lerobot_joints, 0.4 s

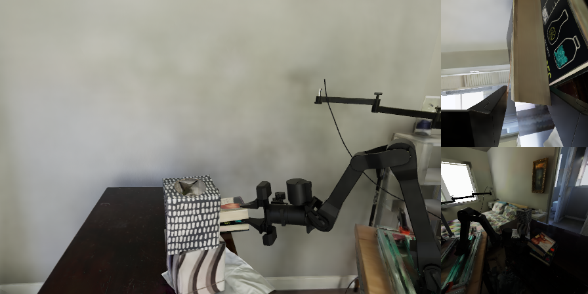R joints -12 114 43 58 -6 90, 489 -84 83, 97 -9 -23, -23 4 -97, 34. Camera 294 674 506, 34 -90 -26, -93 -37 5
{"j1.pos": -12.0, "j2.pos": 114.4, "j3.pos": 42.7, "j4.pos": 58.2, "j5.pos": -6.3, "j6.pos": 89.7, "grip.pos": 39}

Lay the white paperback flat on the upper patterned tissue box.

{"j1.pos": -12.0, "j2.pos": 114.2, "j3.pos": 40.8, "j4.pos": 66.2, "j5.pos": -6.4, "j6.pos": 89.9, "grip.pos": 0}
